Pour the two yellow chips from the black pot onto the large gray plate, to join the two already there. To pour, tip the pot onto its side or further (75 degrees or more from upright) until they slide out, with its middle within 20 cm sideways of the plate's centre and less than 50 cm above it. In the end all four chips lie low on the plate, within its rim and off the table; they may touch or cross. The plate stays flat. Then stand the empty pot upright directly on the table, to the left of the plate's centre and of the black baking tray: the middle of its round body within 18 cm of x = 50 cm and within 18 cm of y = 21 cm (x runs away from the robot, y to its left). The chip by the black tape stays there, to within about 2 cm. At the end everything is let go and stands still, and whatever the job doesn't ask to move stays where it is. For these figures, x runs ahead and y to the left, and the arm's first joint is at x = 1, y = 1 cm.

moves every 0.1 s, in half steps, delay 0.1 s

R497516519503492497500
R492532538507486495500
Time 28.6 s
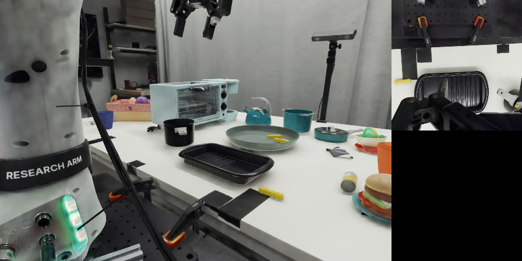C515 R502489379474596497432484572088e428404306

R486564572513470490500
R478592597516458487500
R474612614520448486500
R471622622521444484500
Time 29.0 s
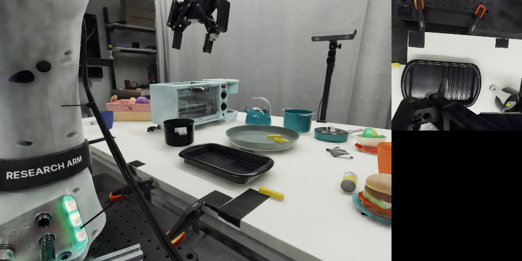C515 R501497389479598499422484560088e432403307

R472624620524438484500
R474624617525436482500
R478622610527432481500
R480620604527432481500
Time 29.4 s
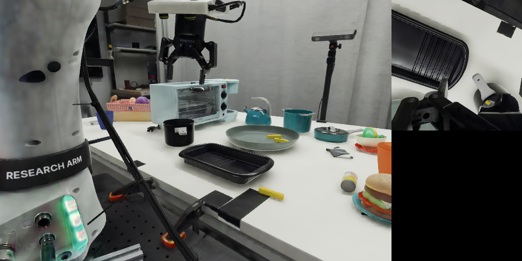C515 R497514407488599506406487532088e441399315

R482612592527432481500
R483606582525434482500
R490586562520446486500
R497568544516456487500
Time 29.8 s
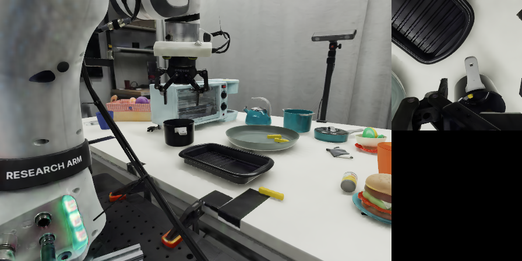C515 R493531421494598517400495497088e450397328

R505540525511472491500
R507518514508484494500
R508502506505492497500
R506496505506496500500
